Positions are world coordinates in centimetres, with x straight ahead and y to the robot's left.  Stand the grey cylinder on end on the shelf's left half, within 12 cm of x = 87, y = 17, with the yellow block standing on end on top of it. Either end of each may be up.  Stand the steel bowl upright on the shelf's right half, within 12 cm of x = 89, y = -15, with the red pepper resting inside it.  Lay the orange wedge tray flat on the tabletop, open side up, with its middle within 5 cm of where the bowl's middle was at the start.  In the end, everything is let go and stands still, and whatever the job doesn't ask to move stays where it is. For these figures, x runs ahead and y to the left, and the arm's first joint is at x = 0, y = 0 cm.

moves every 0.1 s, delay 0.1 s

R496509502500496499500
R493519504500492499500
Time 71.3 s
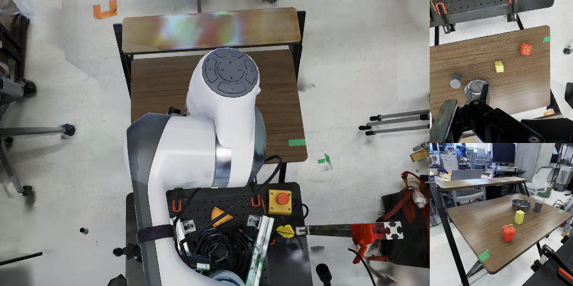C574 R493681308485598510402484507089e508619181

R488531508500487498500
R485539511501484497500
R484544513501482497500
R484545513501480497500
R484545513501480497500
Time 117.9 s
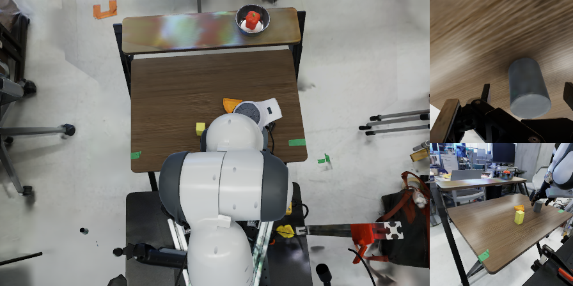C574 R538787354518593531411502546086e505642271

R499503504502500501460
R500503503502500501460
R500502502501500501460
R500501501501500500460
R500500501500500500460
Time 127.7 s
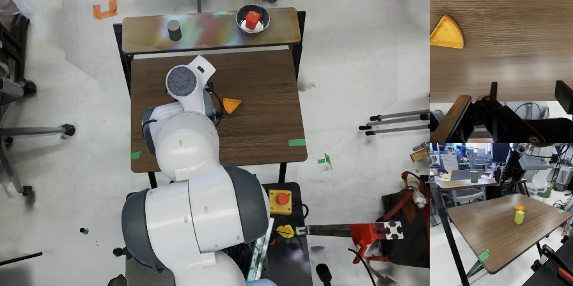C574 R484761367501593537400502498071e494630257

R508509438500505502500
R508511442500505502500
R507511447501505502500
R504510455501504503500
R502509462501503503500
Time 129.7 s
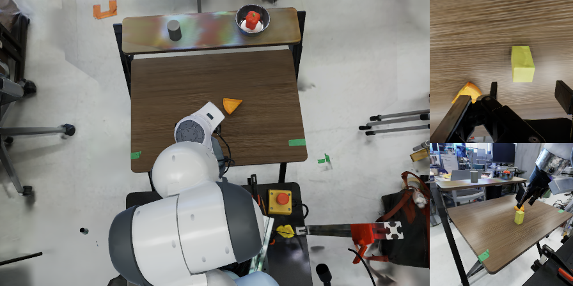C574 R489773342503593537400502505071e491627252

R498500494
R498499497
R499498499
R500498500
R500498500
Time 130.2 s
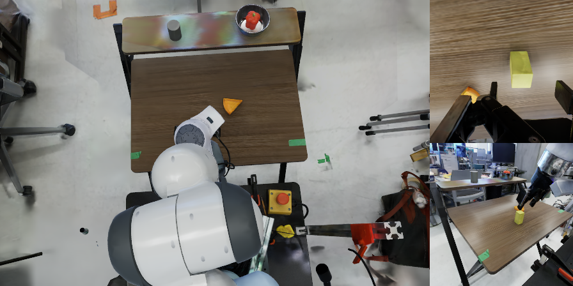C574 R489773340503593537400501506071e491627252

R500498500
R500498500
R500498500
R500498500
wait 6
R501509502
R501517505
R501528510
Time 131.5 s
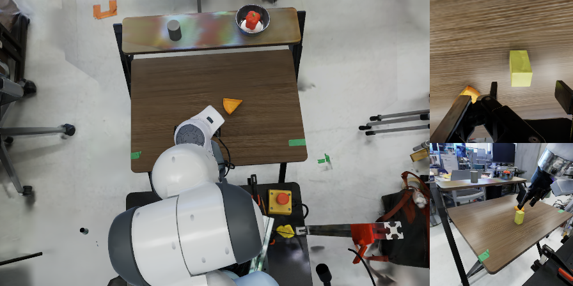C574 R489773340502593537400501505071e491628253

R501539515
R501541519500501500500
R500541520
R499535519
R498528517
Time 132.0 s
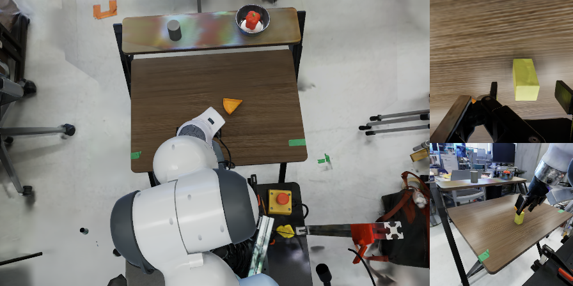C574 R490782342503593536400501506071e490633259

R498522514
R498517512
R498514511
R498512510
R498511509
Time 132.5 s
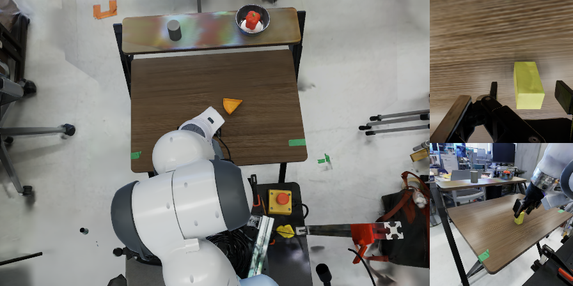C574 R490785344504593536400502506071e489636263

R498511508
R498511507501501501460
R498511507501501501460
R499508505500501501460
R499505503500500501460
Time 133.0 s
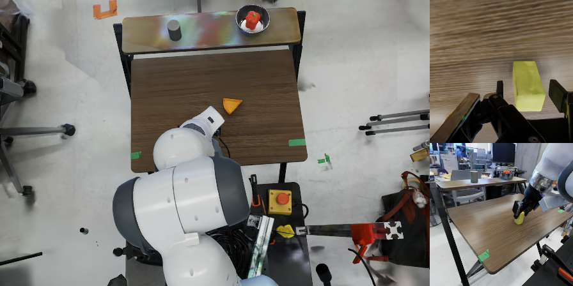C574 R489788346503593537400501506049e489638265

R500501502500500500460
R500498500500500500461
R500486499500500500470
R500476499500500500471
R497459509500499500471
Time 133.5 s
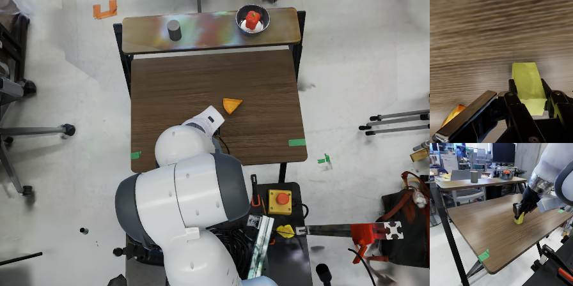C574 R489788347502593537400500507030e489638265

R495444518499498499490
R492436531498496499490
R490433540498495499490
R489436546498494499490
R488440548498493498490
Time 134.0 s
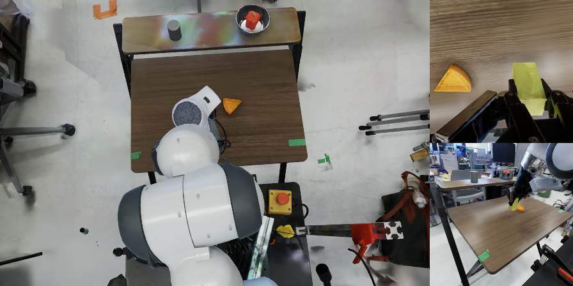C574 R485769361501592539400499505030e493632260

R487445549498492498490
R486448550498492498490
R485449550498492499490
R484449551497492499490
R483454548497493500490
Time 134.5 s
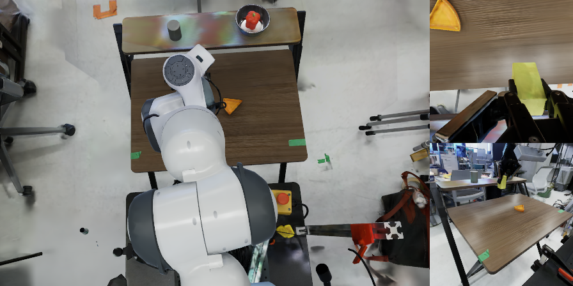C574 R481749381500592539400500499030e497631258

R482459547497493500490
R482468544497493500490
R483475542497493500490
R482482542497493500490
R482486543497493501490
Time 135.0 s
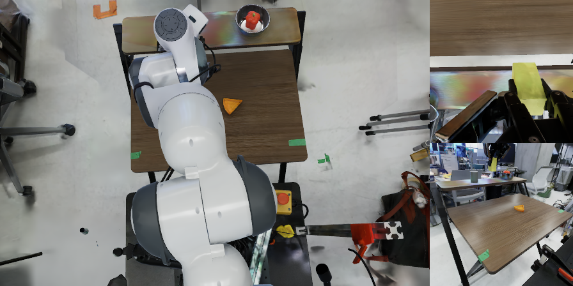C574 R477734397499592539400501494030e497634263

R480491546497493501490
R479495548497492501490
R479501547498492501490
R479505543498493501490
R480508537498493501490
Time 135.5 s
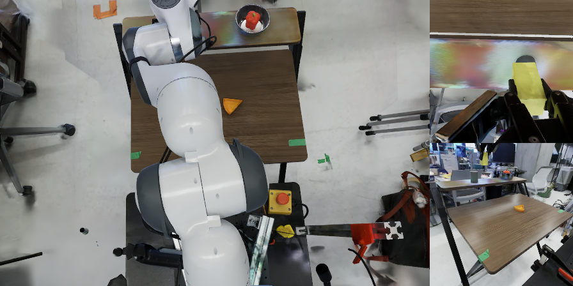C574 R474731412498592539401502490030e496644272

R481508531498494501490
R482507525498494502490
R483505520498494502490
R484503515498494502490
R485502512498494502490
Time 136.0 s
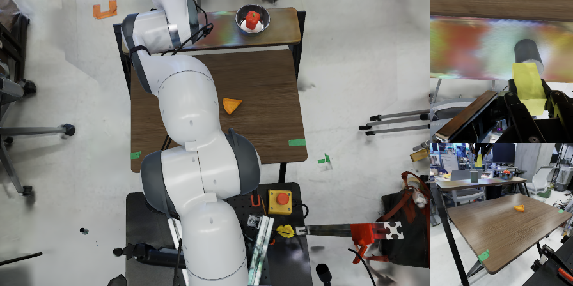C574 R472734422497592538401502488030e495655280

R485501508498494501490
R485501507498494501490
R485501506498495501490
R485501506498495501490
R485501503498495501490
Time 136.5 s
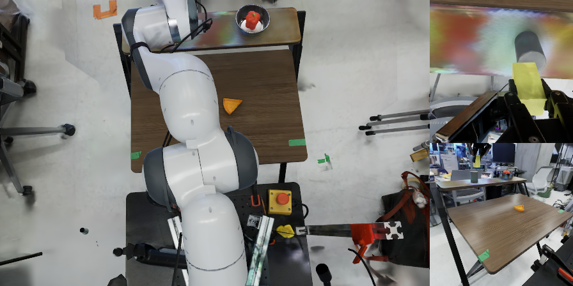C574 R471735425497592539401502487030e495660283

R485500501498495501490
R486500499498495501490
R486499497497495501490
R487498496497495501490
R487498496497495501490
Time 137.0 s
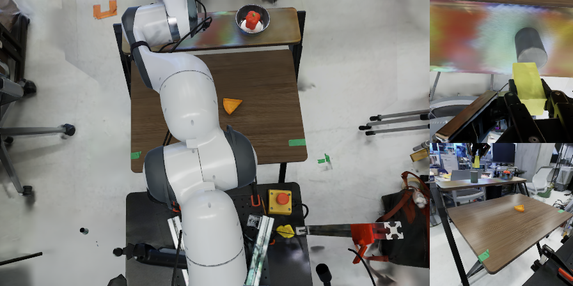C574 R471736426496592538401502486030e494663284

R488498497498495501490
R491499498499497501490
R495501499
R498501499
hold
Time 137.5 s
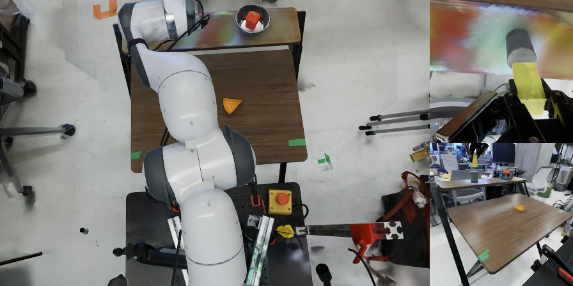C574 R467735426493593536402500482030e494664284

hold
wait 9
R499504500
R499508501
R499511501
R499513502
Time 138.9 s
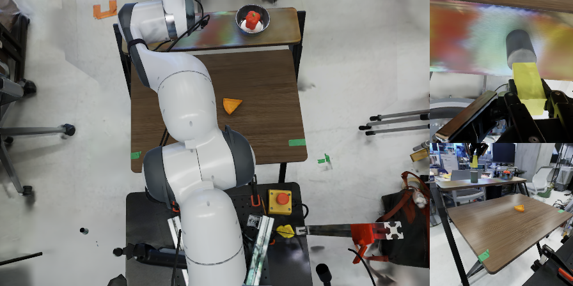C574 R468736426494593536402500482030e494664284

R500514502
R500513503
R499511504
R499509504
R499507504
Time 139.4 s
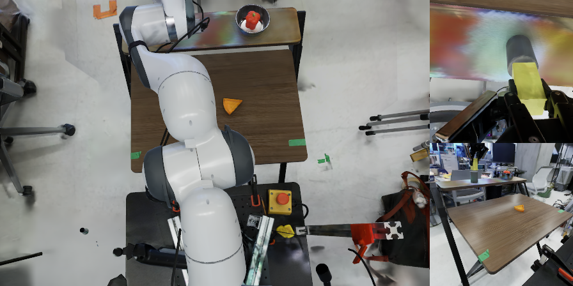C574 R468739425494594535402500482030e493665285

R499506504
R499506504
R499505504
R499505504502500500540
R500505504502500500540
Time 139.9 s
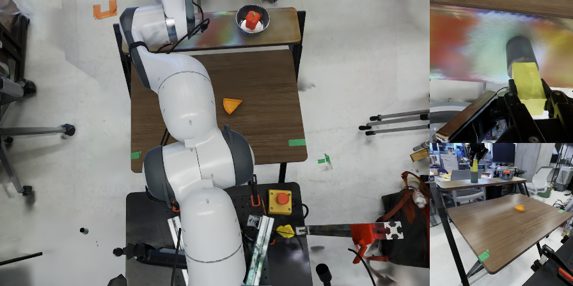C574 R468740425494593535402500482030e493666285

R500504503502500500540
R500504502501500500531
R501494497501500500523
R502482492500500500514
R503463483500500500524
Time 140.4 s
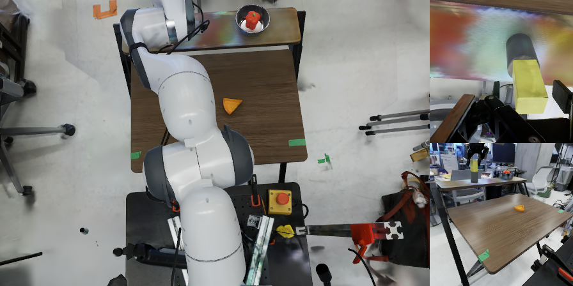C574 R467741427493593537402500482071e493664284

R505446474499500500518
R506438468498500500515
R507437464497500500506
R507448463496500499500
R507459465496500499500
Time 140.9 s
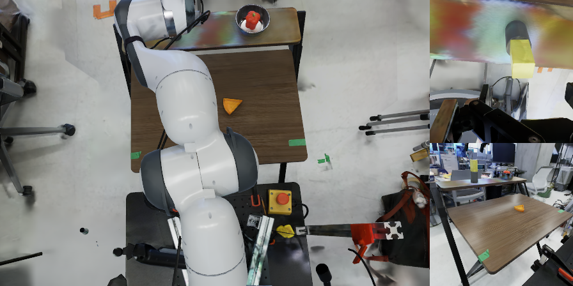C574 R468721423493592540402500482089e494655280

R505477471496500499500
R504490477496500499500
R503498481496500499500
R502501485496500499500
R502500487497500500500
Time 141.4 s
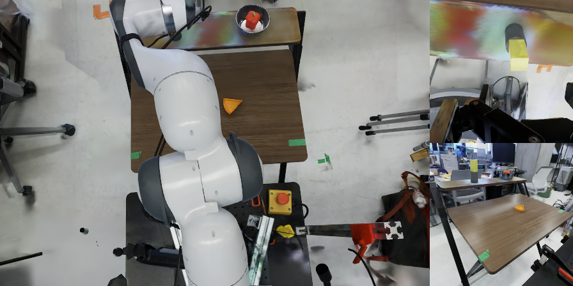C574 R469716419493592539402500482089e495648275

R502498488
R502496489
R501496491
R501497494
R500499497
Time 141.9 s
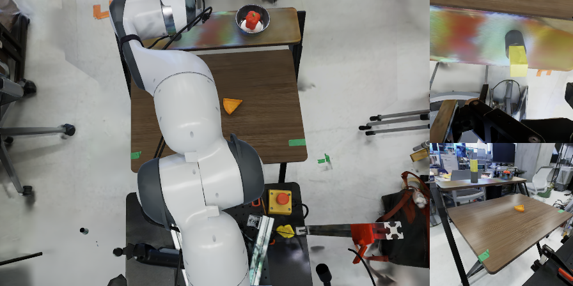C574 R469715416494593537402501482089e495646274

hold
R499502502
R499502503
R499501503
R499500503
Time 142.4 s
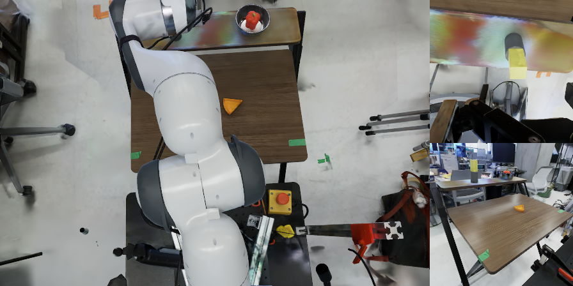C574 R469715415493593536402500482089e496645273

R499500503
R499500503
R499500503
R499500503
R499500503
R499500503
R500500503
R500500503
R500500503
R499500503
R499501503
R499501503
R500501502
hold
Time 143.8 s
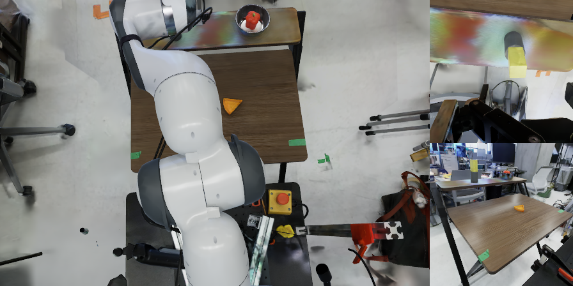C574 R469715415493593536402500482089e496645274

done
